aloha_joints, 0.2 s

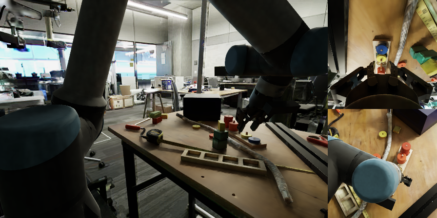R joints -210 -71 110 -128 -62 87, 589 -58 55, 21 42 -88, -89 46 1, 45. Camera -1 -319 250, 61 76 -21, 78 -63 -2
[-3.673, -1.231, 1.919, -2.225, -1.087, 1.513, 0.53]

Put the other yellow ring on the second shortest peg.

[-3.672, -1.273, 1.888, -2.160, -1.087, 1.515, 0.53]
